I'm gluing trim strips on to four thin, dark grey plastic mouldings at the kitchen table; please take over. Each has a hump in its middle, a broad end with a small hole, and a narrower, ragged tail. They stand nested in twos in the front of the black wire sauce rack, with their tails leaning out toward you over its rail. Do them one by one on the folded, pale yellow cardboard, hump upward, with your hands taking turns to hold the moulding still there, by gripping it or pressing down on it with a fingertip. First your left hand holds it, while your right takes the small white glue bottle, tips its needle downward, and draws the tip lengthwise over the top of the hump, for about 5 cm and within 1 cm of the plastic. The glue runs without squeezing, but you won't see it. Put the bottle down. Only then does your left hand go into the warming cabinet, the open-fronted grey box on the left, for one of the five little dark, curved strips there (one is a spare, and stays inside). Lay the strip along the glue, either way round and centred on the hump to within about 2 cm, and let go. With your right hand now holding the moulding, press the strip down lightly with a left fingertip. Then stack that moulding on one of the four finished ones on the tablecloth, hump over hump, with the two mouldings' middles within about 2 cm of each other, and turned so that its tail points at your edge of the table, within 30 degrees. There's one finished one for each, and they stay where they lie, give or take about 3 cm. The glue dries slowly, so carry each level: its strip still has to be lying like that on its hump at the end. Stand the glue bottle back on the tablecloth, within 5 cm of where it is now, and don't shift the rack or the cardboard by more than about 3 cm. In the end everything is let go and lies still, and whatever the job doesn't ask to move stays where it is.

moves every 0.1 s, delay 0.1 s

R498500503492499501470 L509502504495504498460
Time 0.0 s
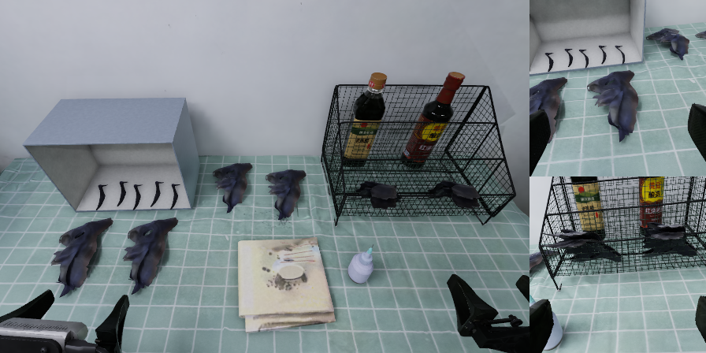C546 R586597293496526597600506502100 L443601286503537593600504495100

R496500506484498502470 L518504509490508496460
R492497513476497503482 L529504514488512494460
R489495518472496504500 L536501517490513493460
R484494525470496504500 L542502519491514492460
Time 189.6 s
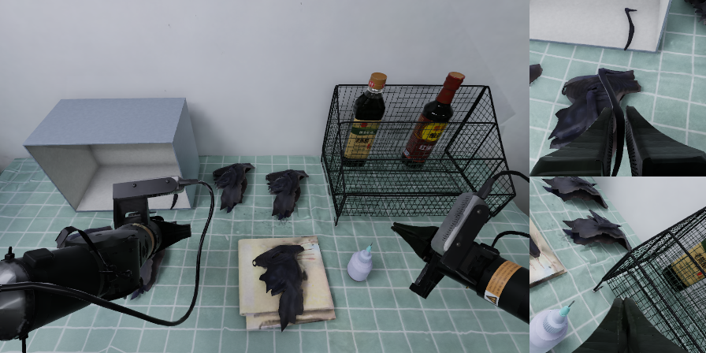C546 R560595316455540580556442560000 L458609319481575564598506521008

R482440527487518515500 L583514472493502498500
R469457528477515518500 L582516472495500497500
R454481527468511516500 L578518474496498497500
R445498525464507514500 L574519476497497497500
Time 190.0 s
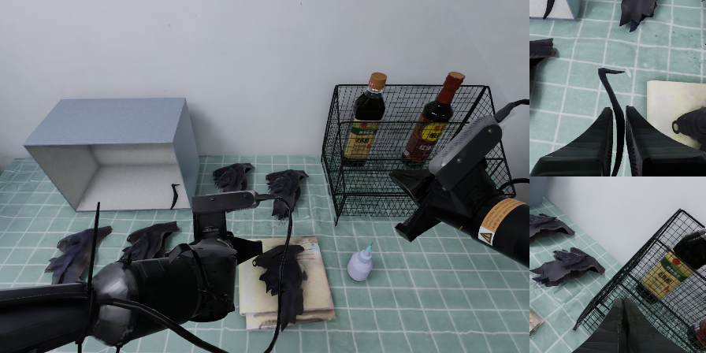C546 R553575326465544583574459553000 L488611312488579561599503516008

R441517520460504510500 L565520480498496498500
R440525515458504509500 L558520483499496499500
R447543505456503506500 L544518487499497501500
R454557495454503503500 L533516490499498502500
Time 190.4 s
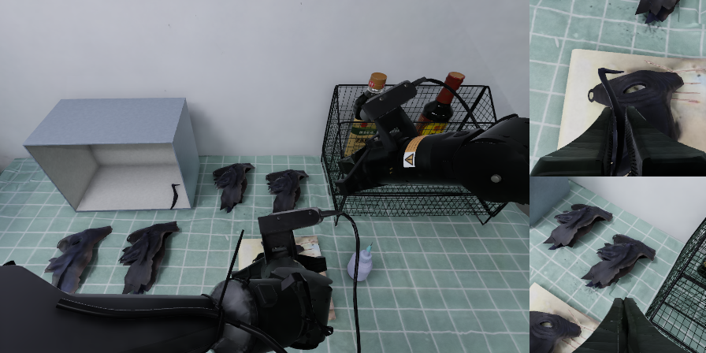C546 R535581333464573559581493558000 L511616308491580560598498518008

R464568486455502500500 L516512493499498502500
R470572481457501498500 L505508495499498503500
R476568479461501498500 L498506496499498503500
R478563480463501499500 L497506496499499503500
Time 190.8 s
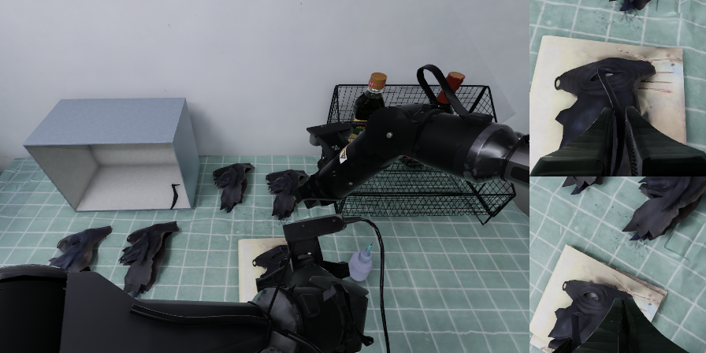C546 R524604329467593518584520551000 L518619307491580560598497519008

R483547484471501499500 L497506496
R486533489478501500500 L497506496
R492516495488500500500 L497505496
R496505498495500501500 L498503497
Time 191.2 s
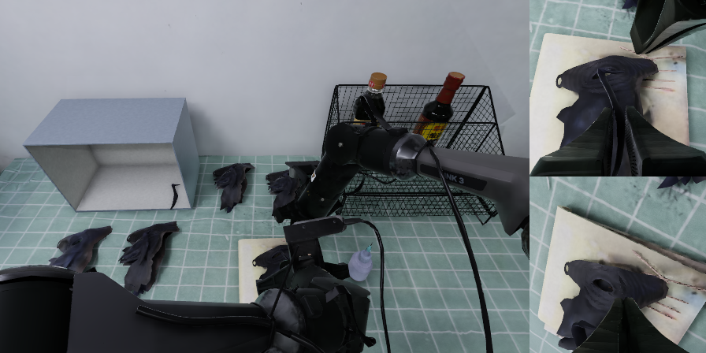C546 R519620323470595489585532541000 L518619306489580559598499520008

R498498500 L498502498
R498497500 L499501499
R498497500
R498497500
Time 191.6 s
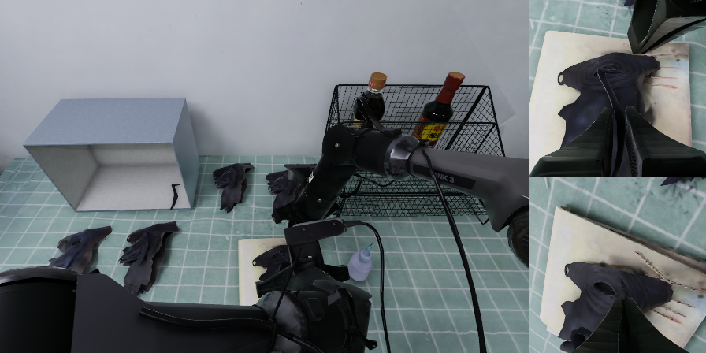C546 R519621323469594487585534540000 L518620306488580559598500520008

R499498500
hold
hold
hold
